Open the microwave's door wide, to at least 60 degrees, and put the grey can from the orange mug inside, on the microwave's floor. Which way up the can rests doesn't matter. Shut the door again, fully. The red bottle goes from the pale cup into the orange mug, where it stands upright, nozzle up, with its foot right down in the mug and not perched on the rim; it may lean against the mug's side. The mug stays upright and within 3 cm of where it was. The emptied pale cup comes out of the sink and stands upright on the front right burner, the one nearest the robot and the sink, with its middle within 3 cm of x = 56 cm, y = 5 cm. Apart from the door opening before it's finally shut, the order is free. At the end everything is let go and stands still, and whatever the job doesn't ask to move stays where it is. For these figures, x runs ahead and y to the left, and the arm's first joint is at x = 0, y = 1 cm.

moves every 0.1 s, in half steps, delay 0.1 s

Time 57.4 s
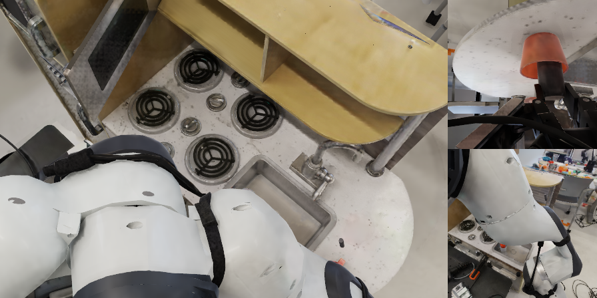C566 R556747290525568569406501534028e478607277

R497412505
R495436506
R495462504
R494486502
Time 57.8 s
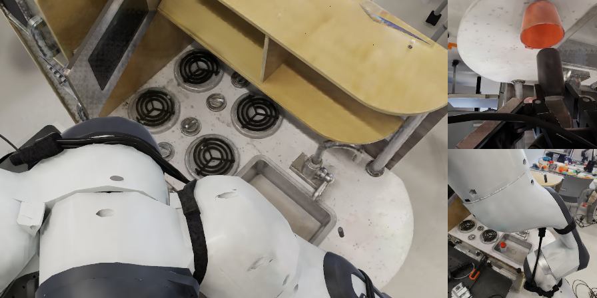C566 R556736291525567569406501533028e474599277

hold
R500506500
R504502501
R507502502
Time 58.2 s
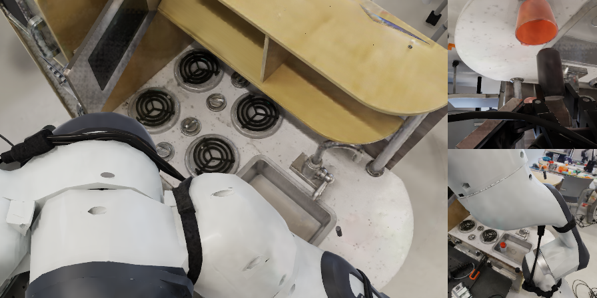C566 R555735291525567570406500534028e474597277

R507502502
R507502502
R506502500
R506502500
R506502500
R506502500
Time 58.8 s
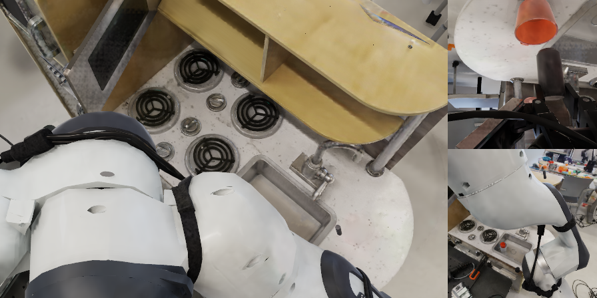C566 R555735291525567570406499535028e474597277

R504504501
R502504499
R502506499
R499506498
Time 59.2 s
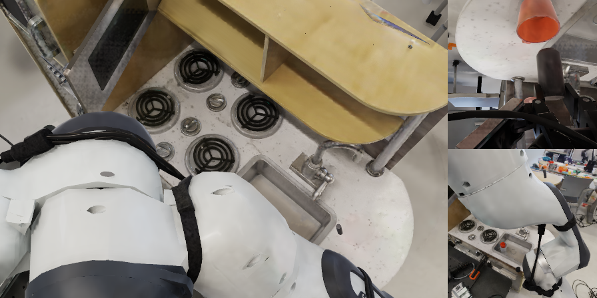C566 R556735291525567570406499534028e473596277

R490472509
R479438519
R467394534
R451356545
R431340560
R434374544
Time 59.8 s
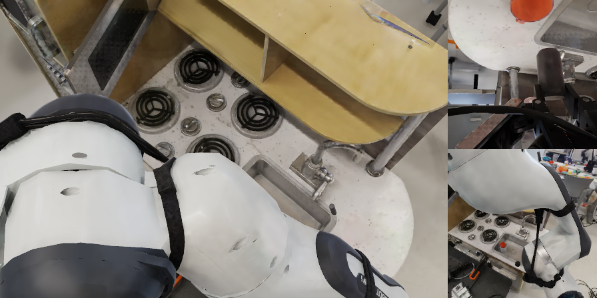C566 R555725296524567570406499533028e469590279

R421384548
R417412549500502500490
R414426554
R416434560500500500490
